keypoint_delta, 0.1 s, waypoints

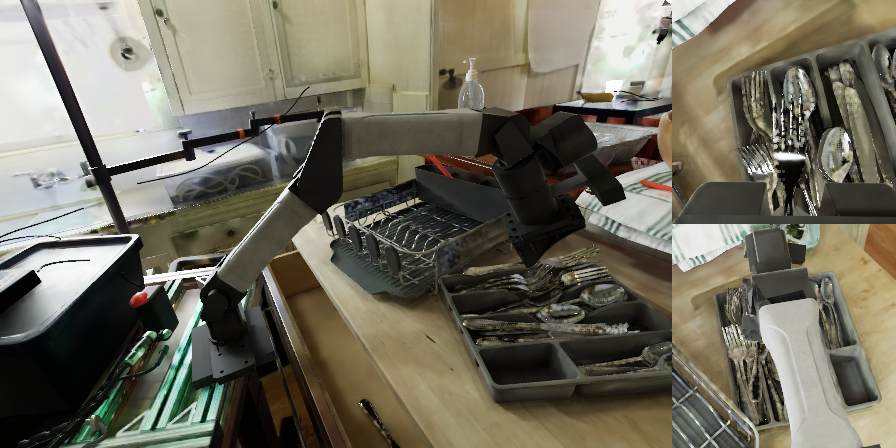R 296 336 486, 50 87 6, -21 18 -96, 7. Camera 444, -5 43 90, 99 11 0

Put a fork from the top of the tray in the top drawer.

R501489494491505496494503510
